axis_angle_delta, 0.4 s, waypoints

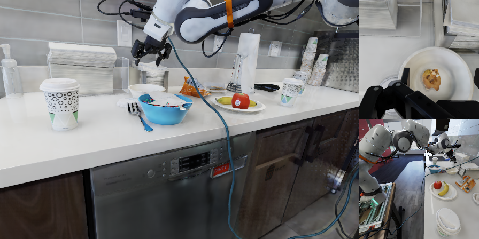R 887 145 149, 56 -16 -81, -30 -95 -1, 87. Camera 254 735 247, 56 -75 -35, -78 -62 9

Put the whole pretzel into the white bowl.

position: -2.4 -0.3 -0.6; rotation: 0.09 0.99 0.05 3.7; gripper: 8.8
